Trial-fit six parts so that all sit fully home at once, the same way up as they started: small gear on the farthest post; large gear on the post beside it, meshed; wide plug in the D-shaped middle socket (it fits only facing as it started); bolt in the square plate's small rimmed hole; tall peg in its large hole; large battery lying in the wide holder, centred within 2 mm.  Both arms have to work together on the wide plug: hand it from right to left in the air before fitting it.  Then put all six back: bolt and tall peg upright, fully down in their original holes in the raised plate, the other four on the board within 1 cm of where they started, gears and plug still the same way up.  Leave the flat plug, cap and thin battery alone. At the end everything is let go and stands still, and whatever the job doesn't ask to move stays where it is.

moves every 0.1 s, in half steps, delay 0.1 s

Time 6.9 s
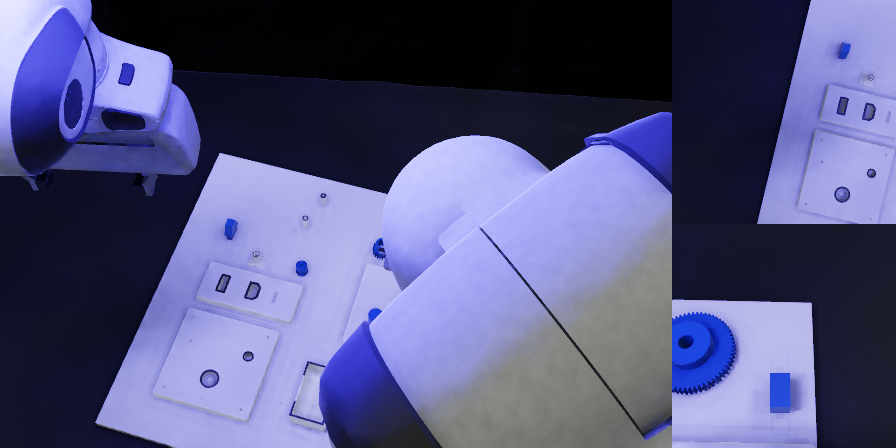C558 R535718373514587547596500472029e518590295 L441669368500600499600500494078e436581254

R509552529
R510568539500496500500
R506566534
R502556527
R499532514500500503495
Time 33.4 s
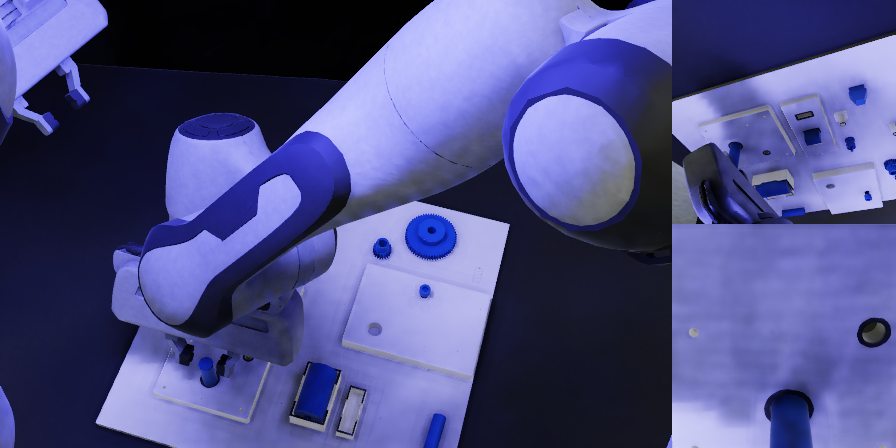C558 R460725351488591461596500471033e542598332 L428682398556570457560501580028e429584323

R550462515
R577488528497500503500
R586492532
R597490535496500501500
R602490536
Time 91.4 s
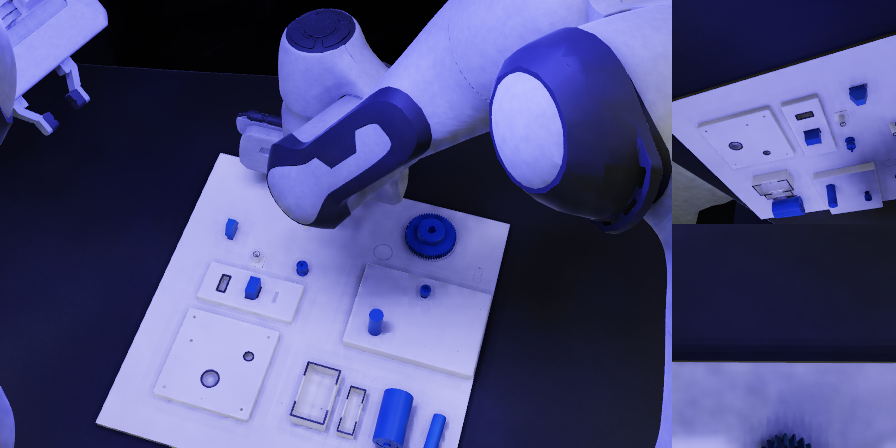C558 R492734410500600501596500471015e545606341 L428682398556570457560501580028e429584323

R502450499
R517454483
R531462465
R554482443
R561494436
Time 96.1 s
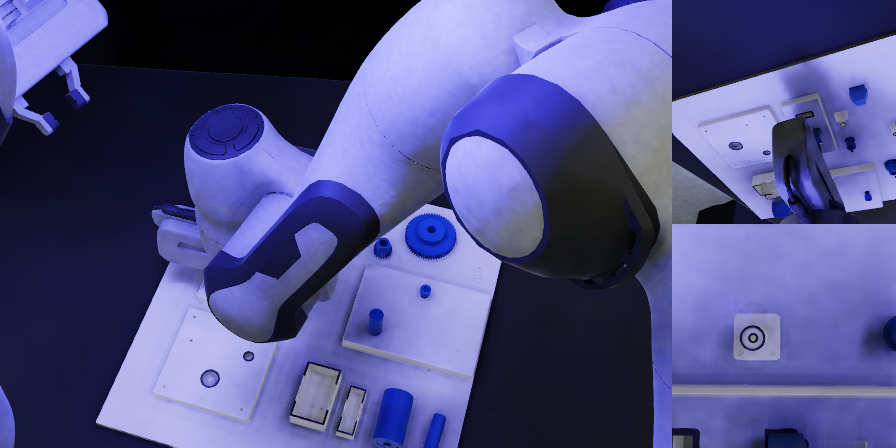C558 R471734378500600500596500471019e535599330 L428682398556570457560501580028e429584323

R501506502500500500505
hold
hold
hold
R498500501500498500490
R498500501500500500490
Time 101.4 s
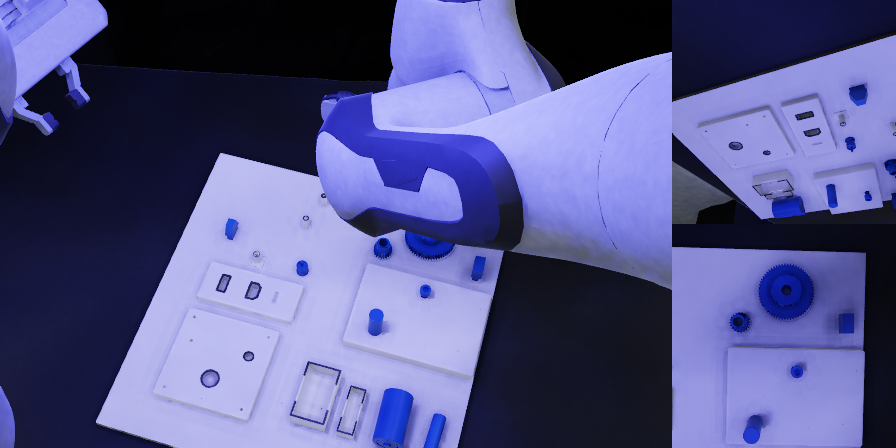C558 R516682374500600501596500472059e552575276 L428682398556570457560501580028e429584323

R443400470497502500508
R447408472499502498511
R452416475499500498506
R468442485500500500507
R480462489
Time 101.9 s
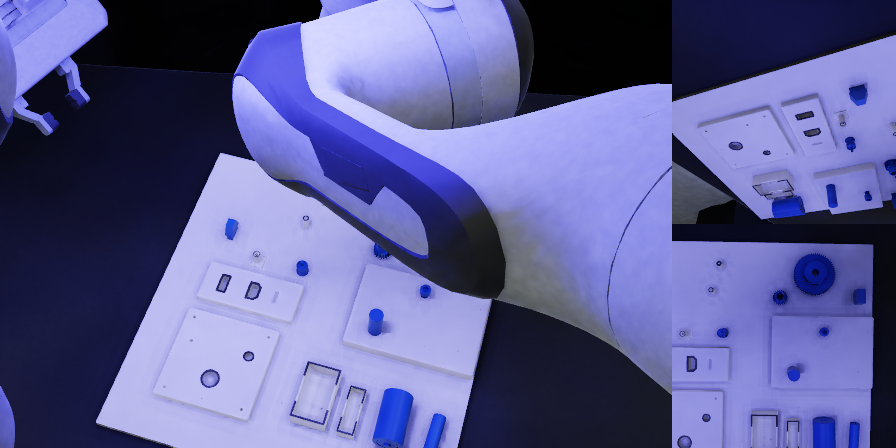C558 R504660368501600501596500471074e552577262 L428682398556570457560501580028e429584323

R493486495
R497496497
hold
hold
hold
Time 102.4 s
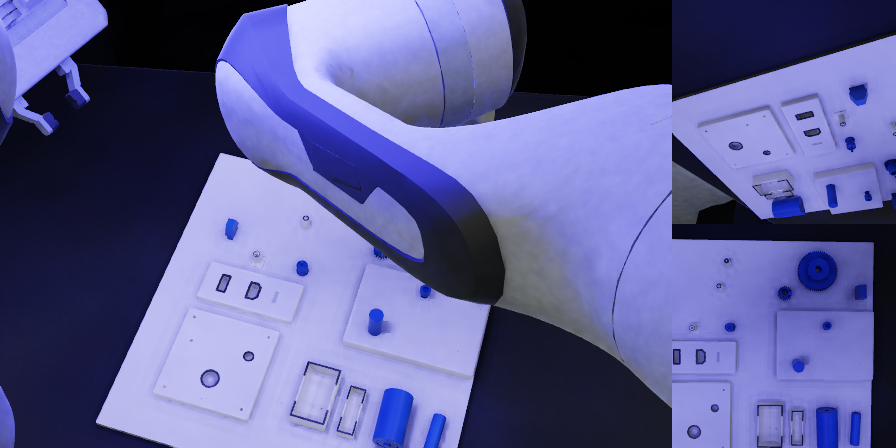C558 R501656366500600500596500471075e552577260 L428682398556570457560501580028e429584323

hold
hold
hold
hold
hold
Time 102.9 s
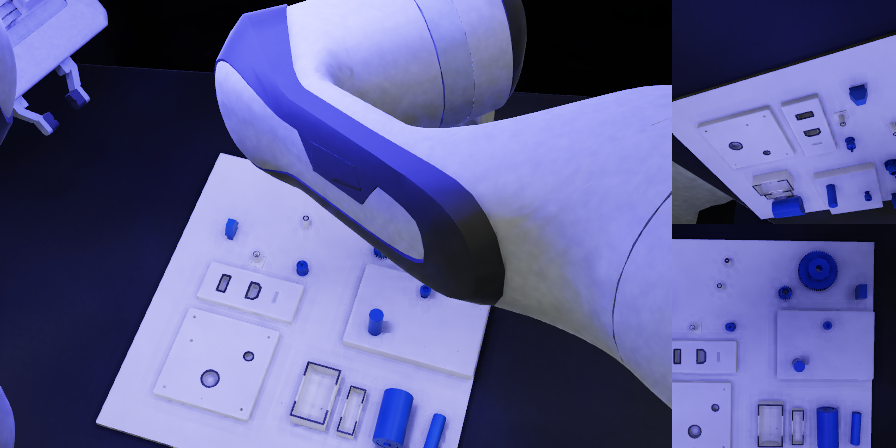C558 R501656366500600500596500471075e552577260 L428682398556570457560501580028e429584323

hold
hold
hold
hold
hold
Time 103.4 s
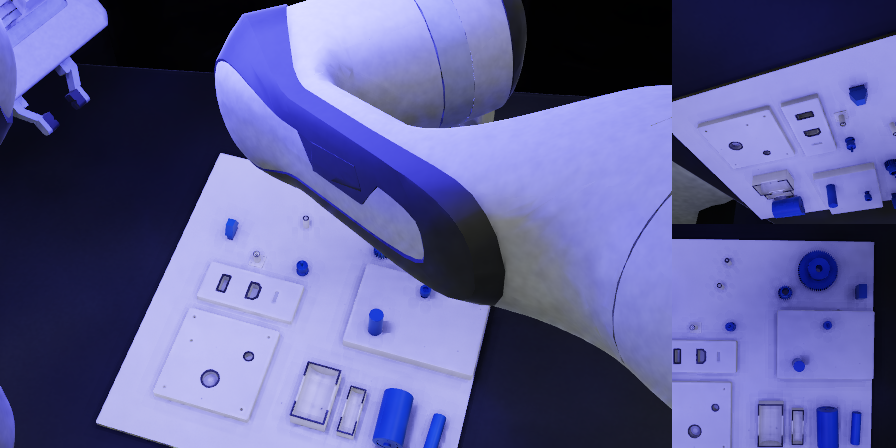C558 R501656366500600500596500471075e552577260 L428682398556570457560501580028e429584323

done
